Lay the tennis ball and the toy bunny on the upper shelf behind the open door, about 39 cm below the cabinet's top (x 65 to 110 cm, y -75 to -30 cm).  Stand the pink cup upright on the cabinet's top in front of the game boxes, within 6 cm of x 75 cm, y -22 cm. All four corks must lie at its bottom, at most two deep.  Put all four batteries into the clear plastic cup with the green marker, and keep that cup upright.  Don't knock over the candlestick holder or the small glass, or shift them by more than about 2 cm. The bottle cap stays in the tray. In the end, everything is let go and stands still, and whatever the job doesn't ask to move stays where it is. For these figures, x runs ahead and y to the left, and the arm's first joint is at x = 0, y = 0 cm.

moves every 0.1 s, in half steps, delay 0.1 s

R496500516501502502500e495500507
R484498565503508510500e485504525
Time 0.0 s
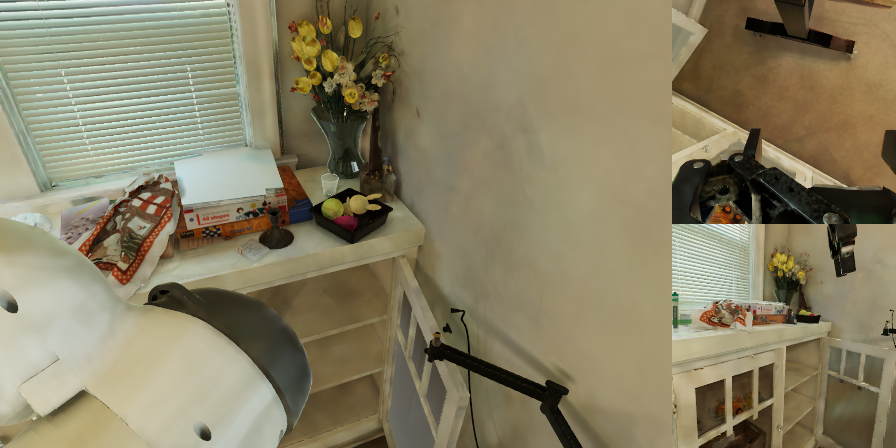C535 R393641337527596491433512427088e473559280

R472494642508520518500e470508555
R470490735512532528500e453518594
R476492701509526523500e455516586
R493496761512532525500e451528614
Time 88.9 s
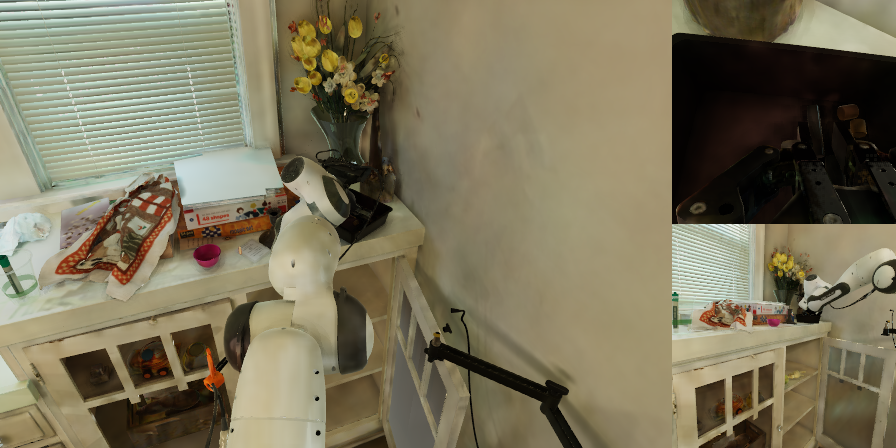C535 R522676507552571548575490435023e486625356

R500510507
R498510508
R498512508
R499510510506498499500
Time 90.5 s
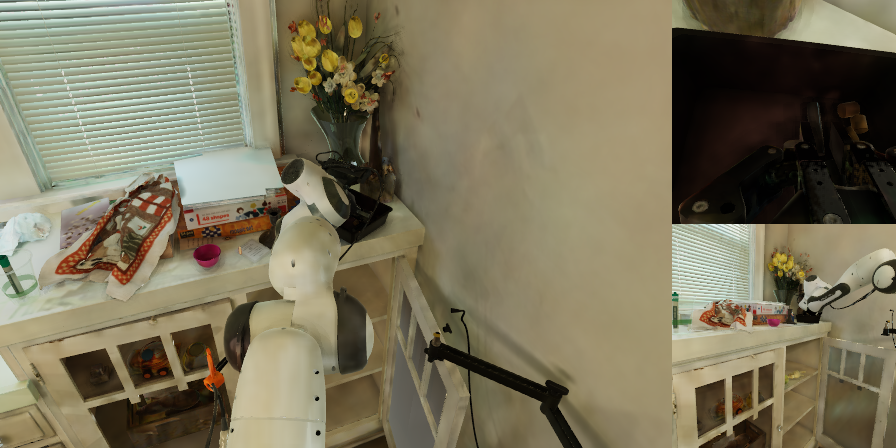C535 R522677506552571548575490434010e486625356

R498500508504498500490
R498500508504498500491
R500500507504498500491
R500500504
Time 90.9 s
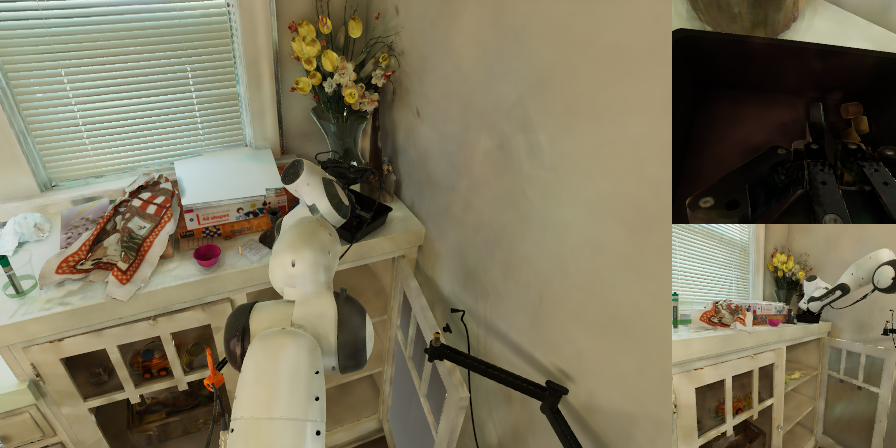C535 R521677507551570550576491435009e486625356

R504500502
R504500500
R504500500
R503474498
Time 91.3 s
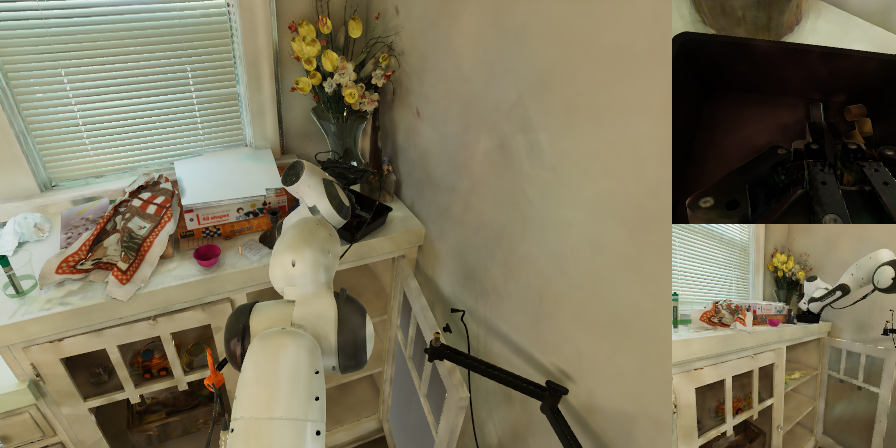C535 R521677508551569551576491435009e486625356

R502448499
R494410490499504510491
R489380481498506520491
R478378466495508535491
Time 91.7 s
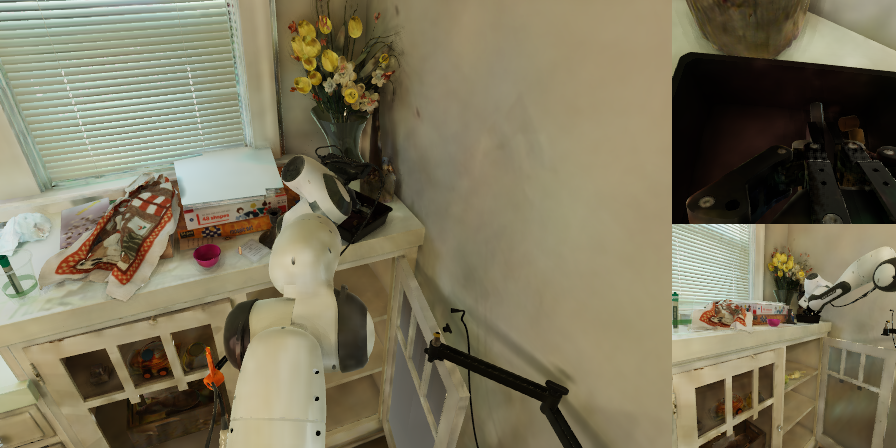C535 R521669508550569552575495434009e487621355

R469388455492506546491
R464406447491506552491
R460422443490504554491
R456432440490504554491
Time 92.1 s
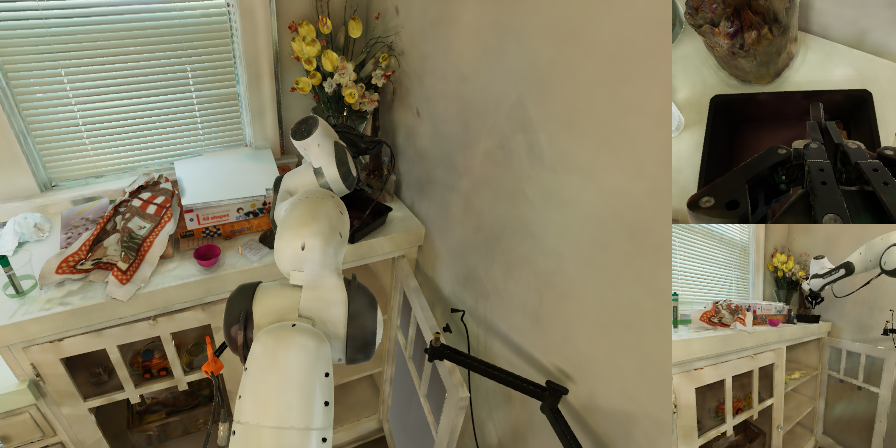C535 R519651504536579550570513430009e489611352

R453434439490502554491
R461456449490500538491
R469476463490496522491
R475494473491494512491
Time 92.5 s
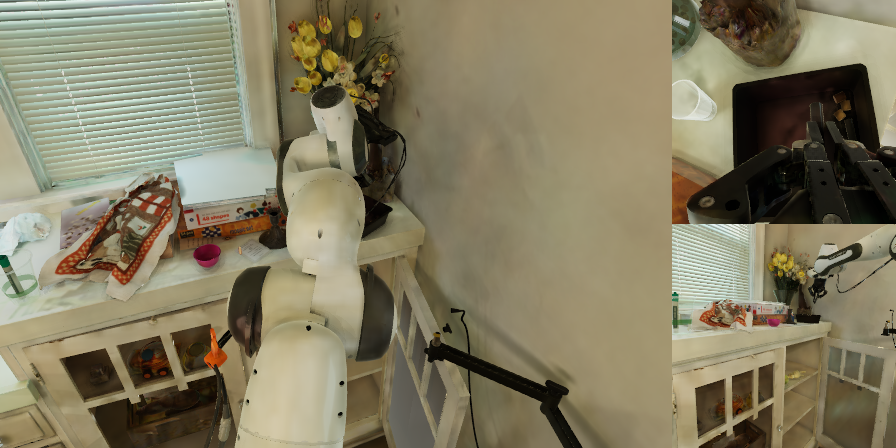C535 R516642498522584549563526427009e492604348

R475506480491494508491
R479508484492494507491
R484502484492494507491
R487496486493494504491
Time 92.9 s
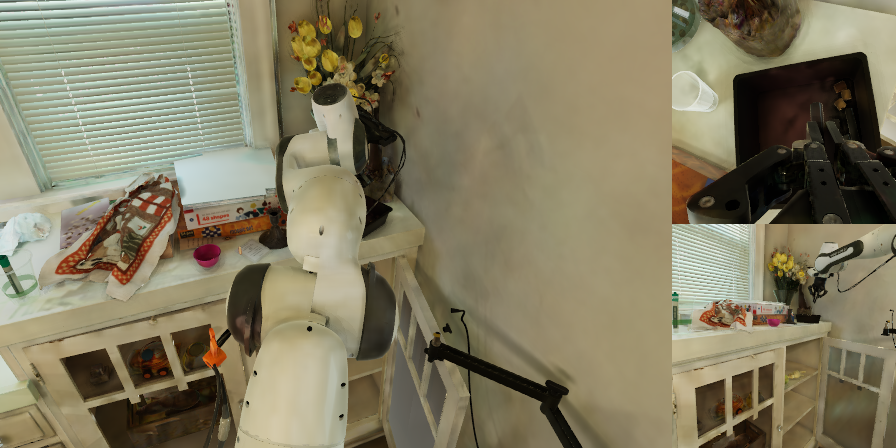C535 R514644497519586548563527427009e492602347

R494494490497496502491
R499494494
hold
hold
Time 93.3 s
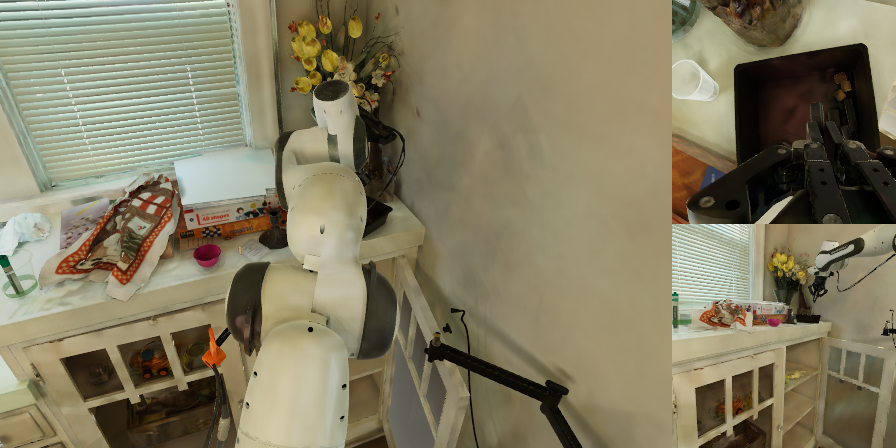C535 R513643496517587547564526428009e492601347

hold
hold
hold
hold
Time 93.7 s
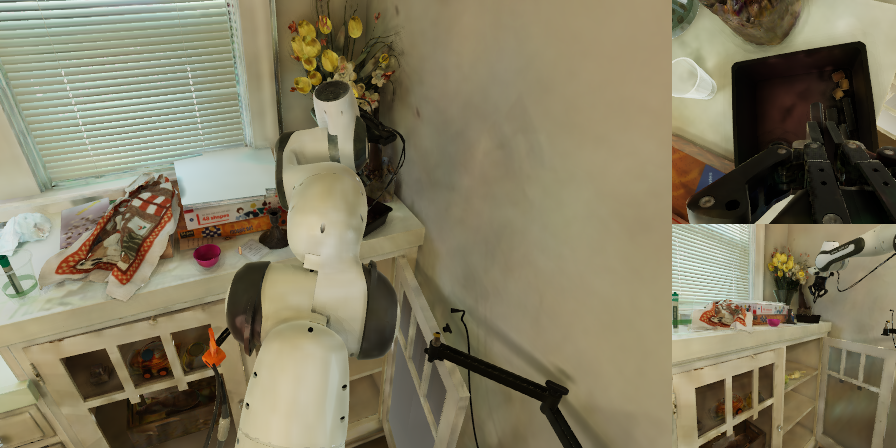C535 R513643496517587546564526428009e492601347

R499498503
R499498503
R499498503
R499498503
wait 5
R486500504501500502491e495506503
R444500507502502508491e484504505
R377500512503502517491e465504507
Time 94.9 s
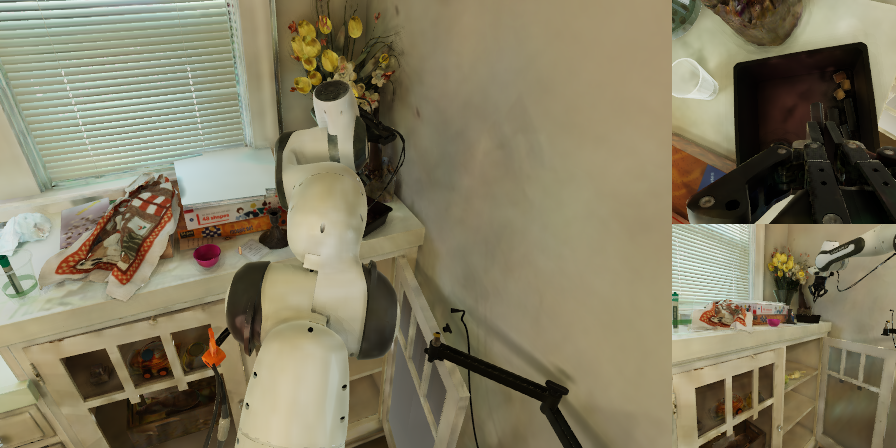C535 R511643496516587547564527428009e491601347

R301500512502506527491e441504507
R232498506502508536491e420504505
R294496500500508528491e438504504
R262494486498510532491e428502500
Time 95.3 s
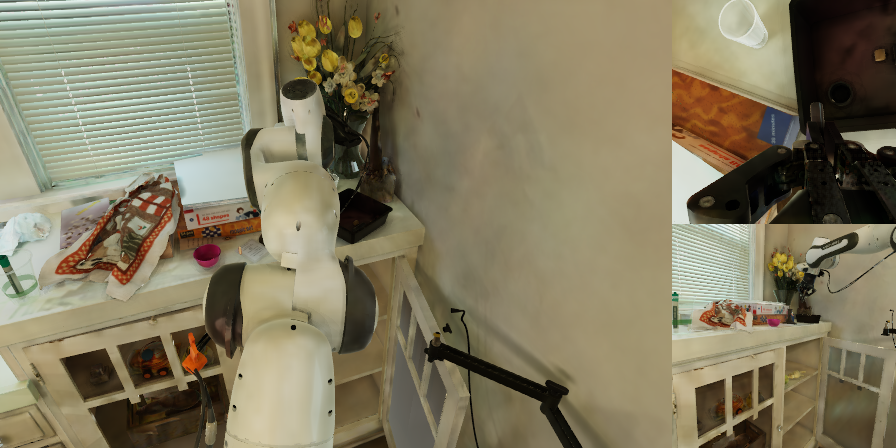C535 R477643498503588548559537428009e483600347

R225492466494512541491e418502495
R290494470493512532491e437504495
R239490446489512537491e421502491
R199488417483514542491e408502482
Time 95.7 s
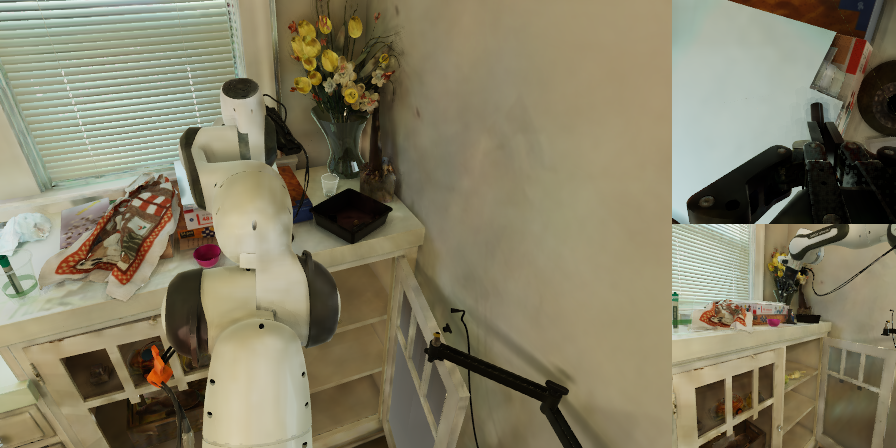C535 R439642493489588547549546426009e471600346

R269490429484512532491e429504486
R233486399481510534491e415502478
R212484367474512538491e410502469
R288488395477510528491e433504477
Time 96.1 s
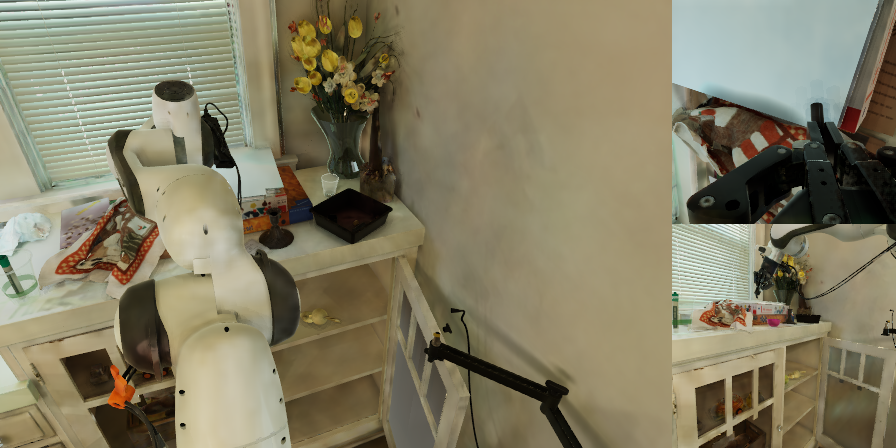C535 R393640479471587540535549420009e459600343

R269486366474510527491e424504468
R262484342468512528491e422504462
R328488380474510520491e442506472
R321486359472508519491e439506466
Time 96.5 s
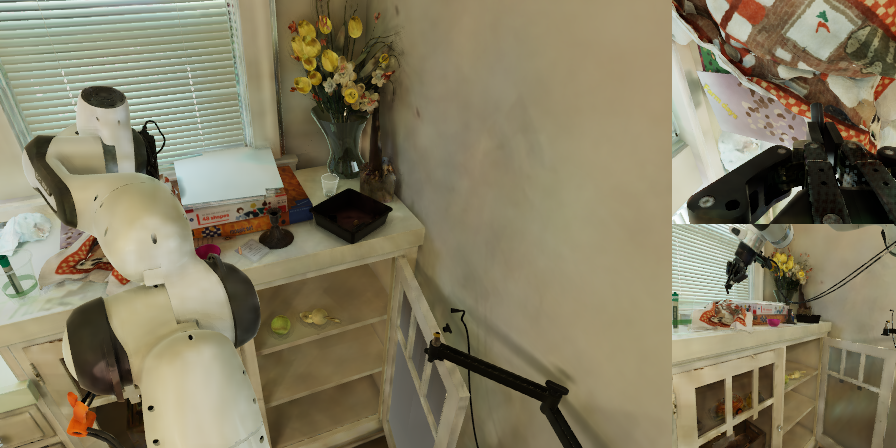C535 R355638456458585530525543413009e448599337

R331484353471508517491e440506465
R336484346468508516491e441506463
R360484359472506512491e448506466
R407488399480506505491e463508476
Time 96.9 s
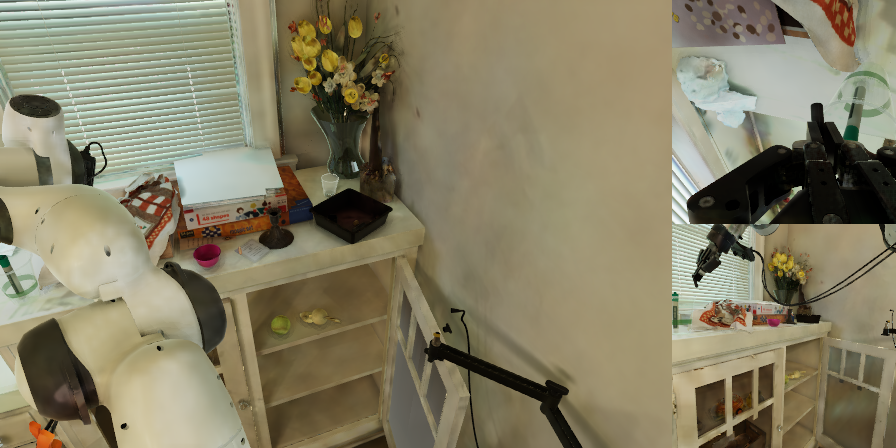C535 R328636433449584519519533408009e440599332

R459494450487504501491e480508489
R495498487492504498491
R512500505496504498491
R513500506
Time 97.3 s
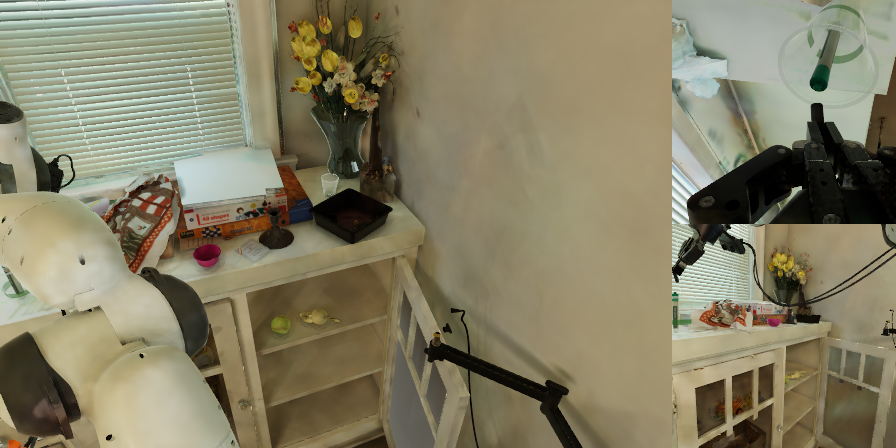C535 R322635427447584516518529406009e437598329

R507498500
R504498500
R503500498
hold
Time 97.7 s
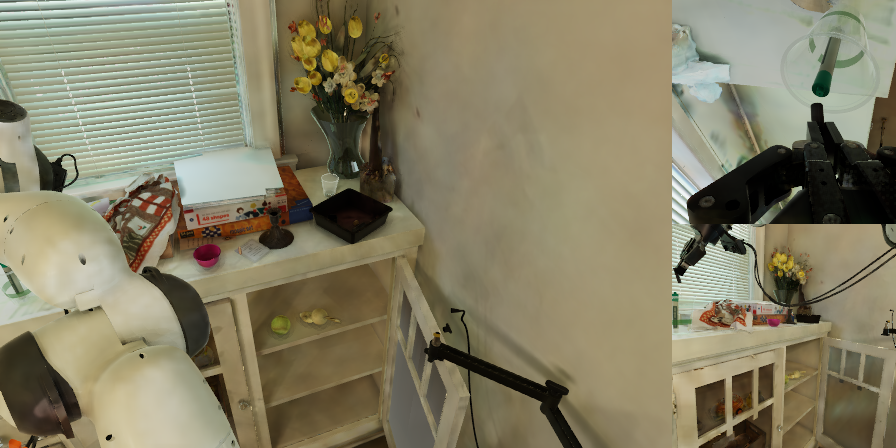C535 R323635427448584516517529406009e437598329

hold
hold
hold
hold
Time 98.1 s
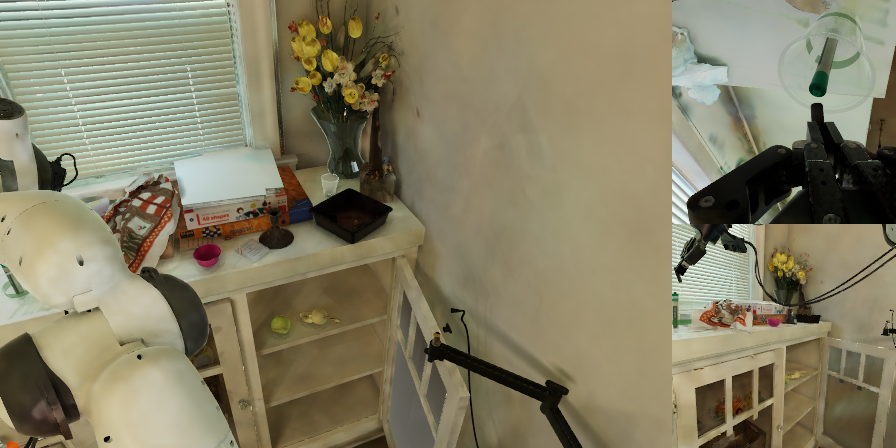C535 R323635427449584516517528406009e437599329

hold
R499502503
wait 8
R514514515497500499491
R527530531
R526528529
R519520521
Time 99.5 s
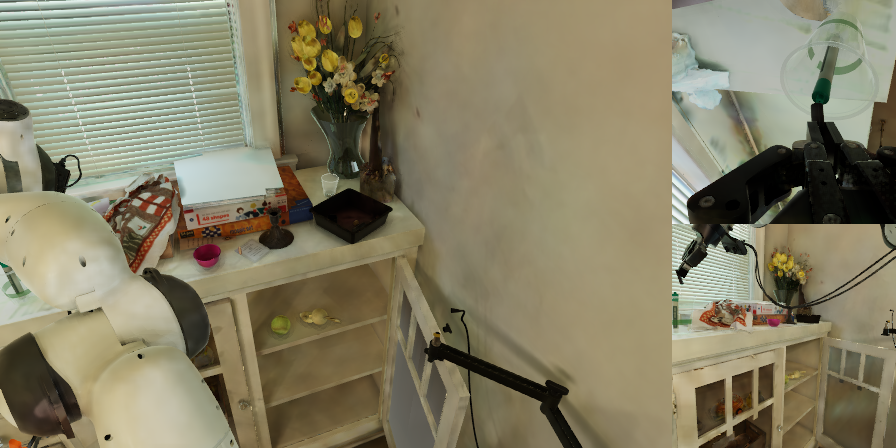C535 R325638430449585516515527405009e437600330

R507508508
hold
R498514497502494499491
R500530496502494499491
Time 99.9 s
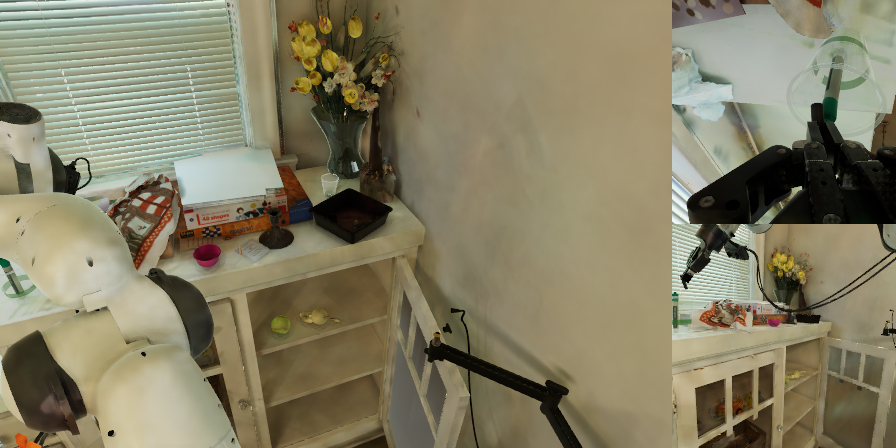C535 R326639431450585516515527405009e437601331

R500548496
R500558496
R499558498
R501554497
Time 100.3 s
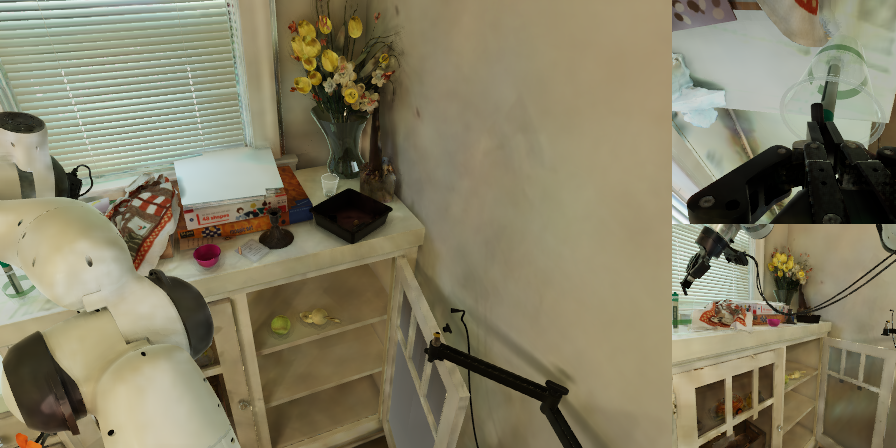C535 R326646431450586514517526405009e437601332

R502546496
R502538496
R505524497
R505514497
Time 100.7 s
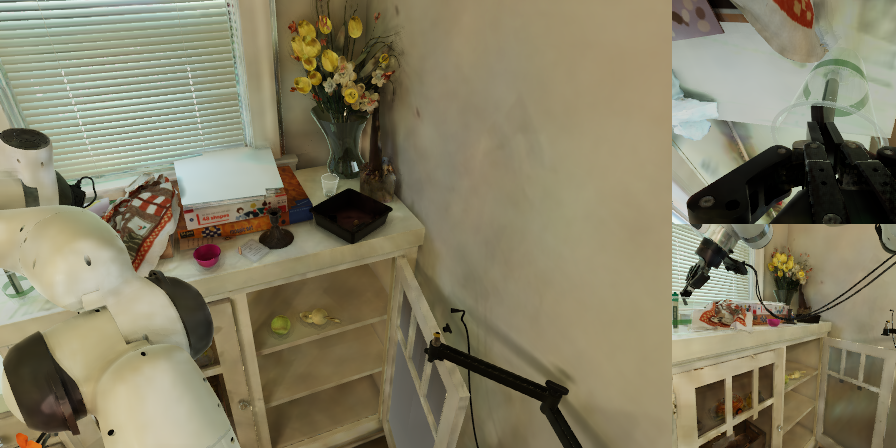C535 R326652431450586514517526405009e437601332

R505506497504498502514
R505502497502498503508
R504502495502498503508
R504500495
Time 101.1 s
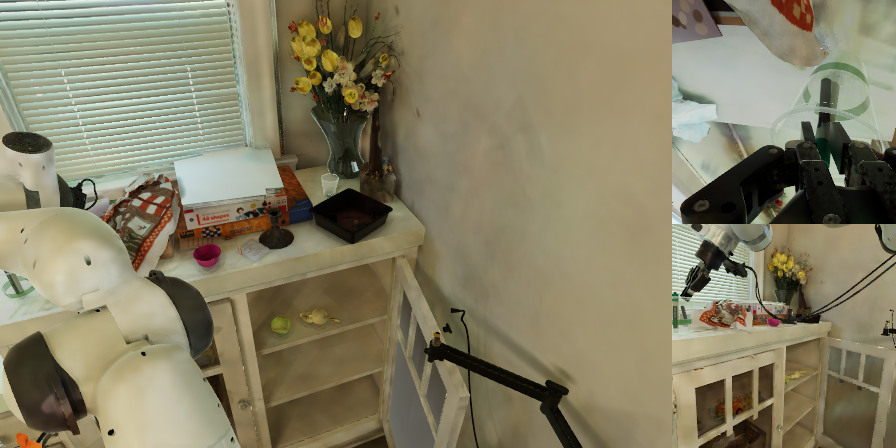C535 R325652432449585515516526405017e437601332

R508504493
R507506489
R507508489
R506508490
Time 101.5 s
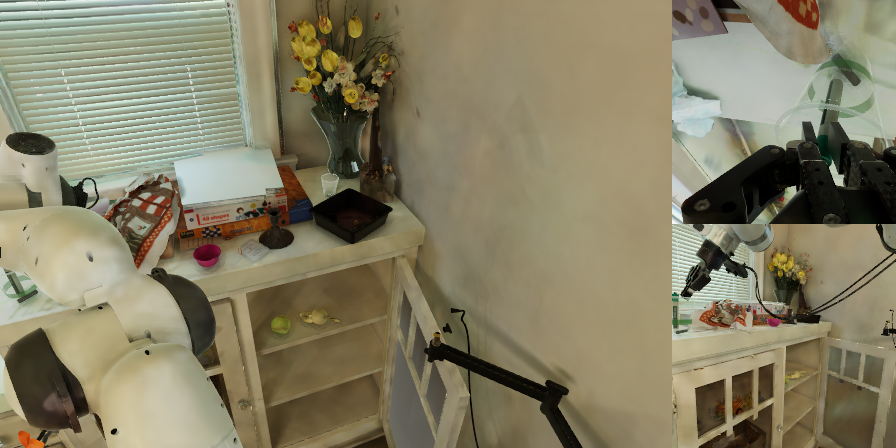C535 R326652431449584515517528405017e438600331

R503506494
R502504499
hold
R499474503
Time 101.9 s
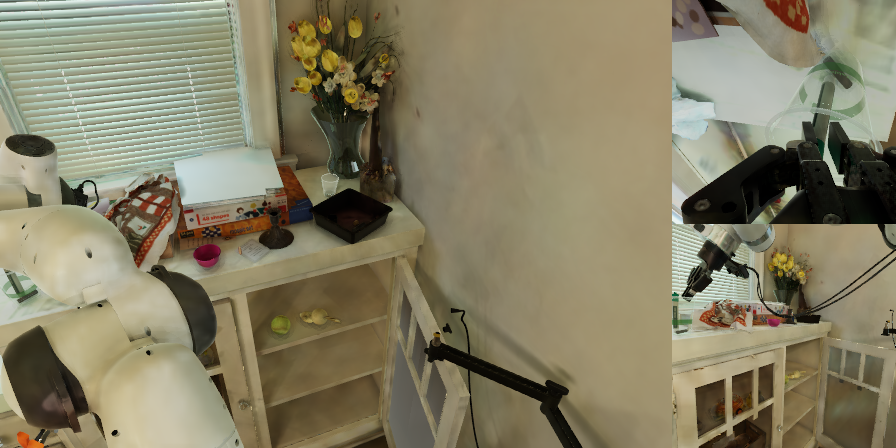C535 R326653430449585515517527405017e439598331

R498448504
R505412501500500500519
R512384497499500498519
R540376493498500497516
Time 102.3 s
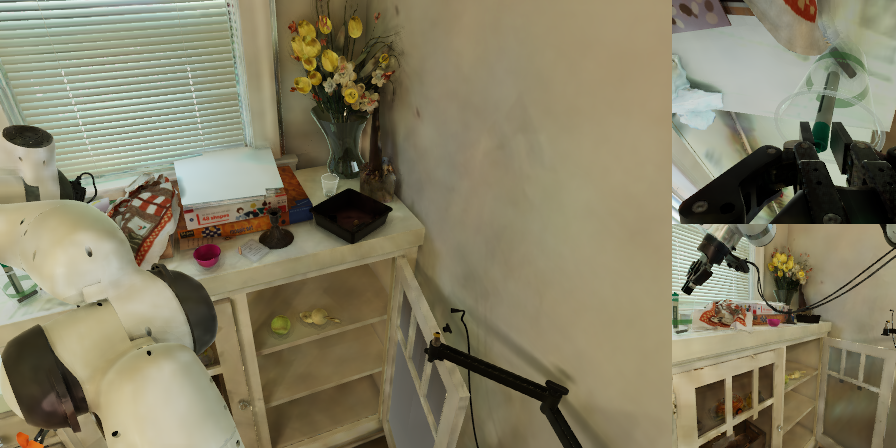C535 R327643430448584516518529406029e440596330

R566376489497502495507
R559418493495504496500
R540458493495504496500
R520494491495502496500
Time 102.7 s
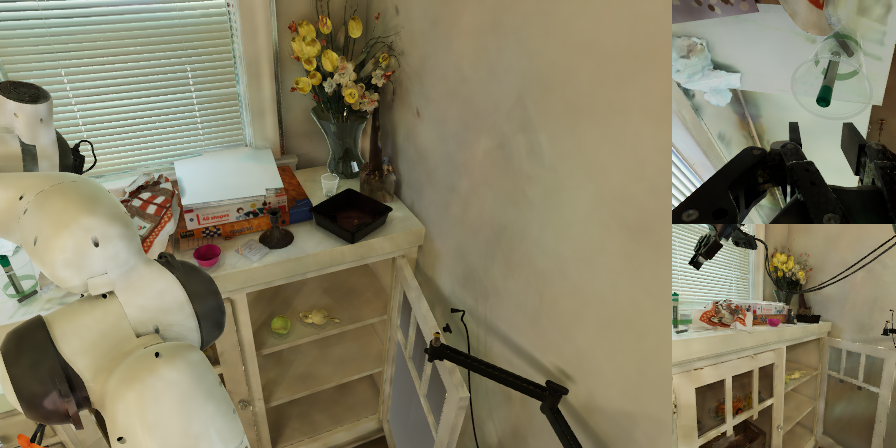C535 R334626430447583517517530406036e443591328

R507514492494502494500
R500516493495502496500
R501510495495502496500
R501504497
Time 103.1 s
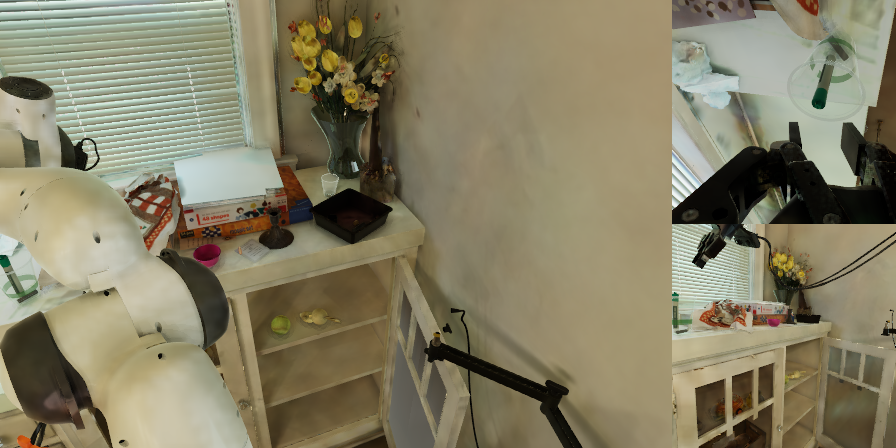C535 R335628429448584515518528406036e444590327

hold
R499496503
R499496505
R497496506
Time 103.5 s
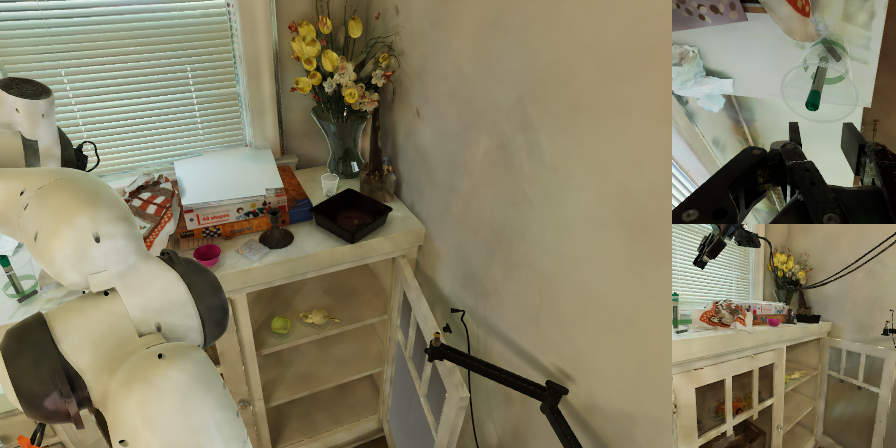C535 R335628428449585514518526405036e444590328

R498498508
R498502508
R498504508
R499504505
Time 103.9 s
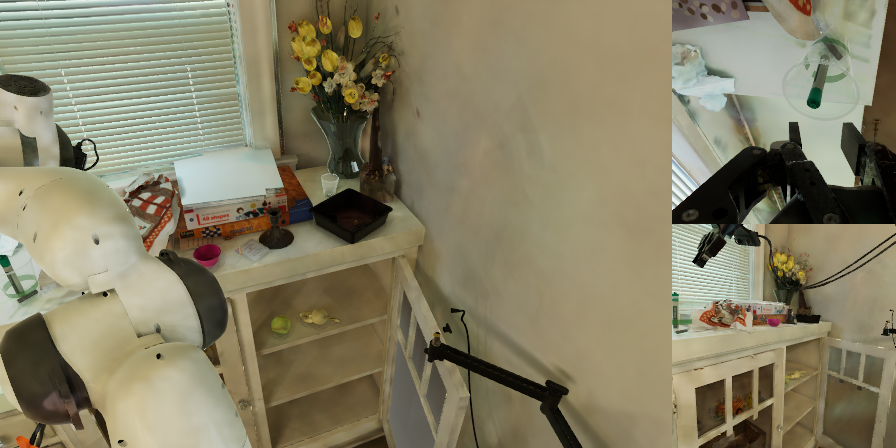C535 R335628429449585515517527405036e444590328

R499502503
hold
hold
hold
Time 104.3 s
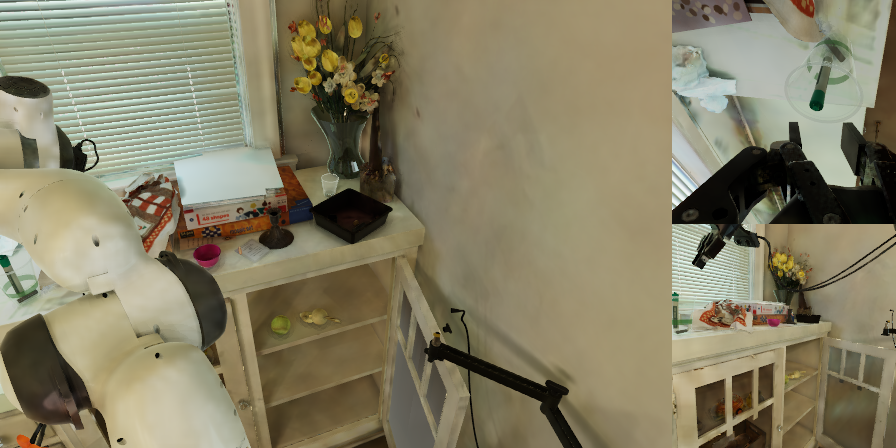C535 R335628429450585515517527405036e443591328

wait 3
R511502507502498499500e505498501
R537508532506498494500e511500507
R581518566512494488500e522502517
R632528606519490482500e536504530
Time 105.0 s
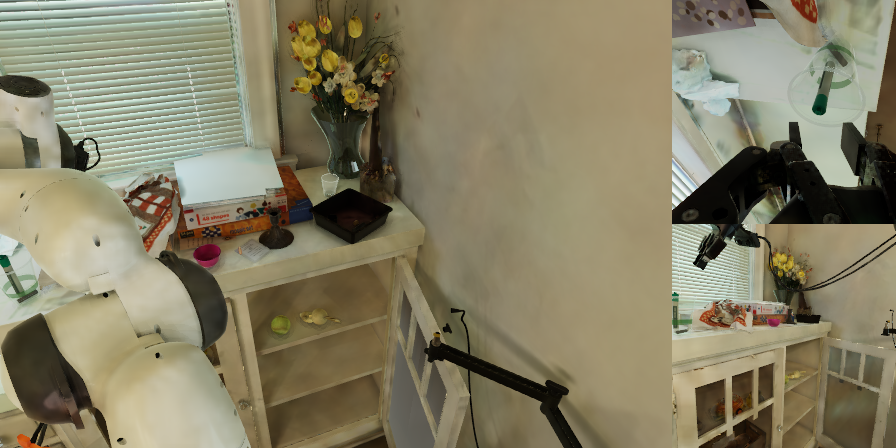C535 R338629433452586517517529406036e445591329

R683536639524484474500e551508540
R728544661529480467500e562512547
R669532614521482476500e548510535
R689534614521480472500e552512534
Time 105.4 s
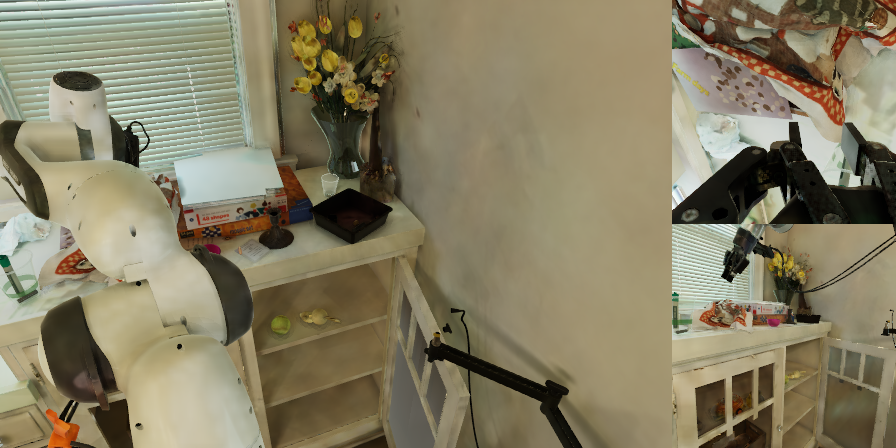C535 R369634455465590527527537411036e452592334

R723538615520476463500e561514536
R785544628521472453500e574516540
R718532595513478467500e560514532
R740532587509476464500e567516531
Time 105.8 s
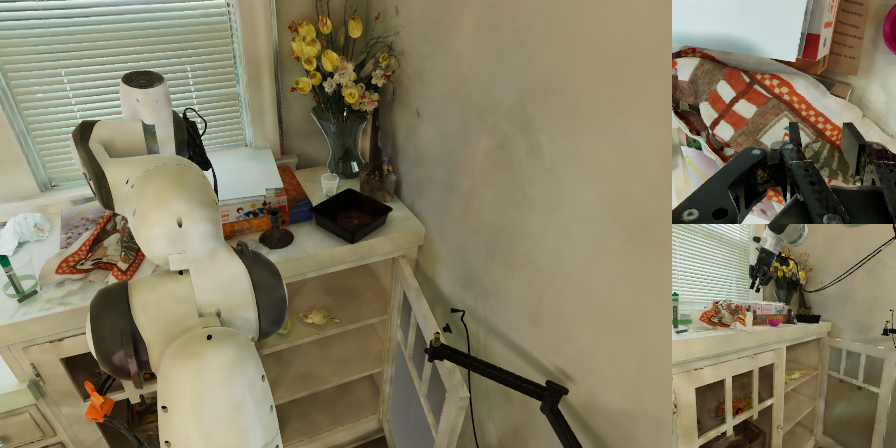C535 R408640473482593533542538417036e462593339

R759532575508472458500e570516529
R802534569504470451500e581518527
R723526548501476467500e561514522
R725524536497476467500e564516518
